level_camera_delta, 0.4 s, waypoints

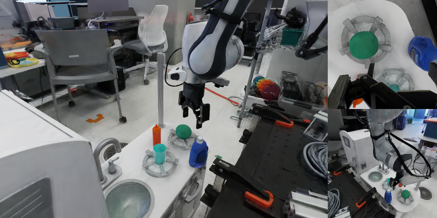R 105 414 594, 2 100 -3, 46 -3 -89, 83. Camera 558, 0 52 86, 100 0 0

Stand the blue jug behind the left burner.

R526480434498504497501
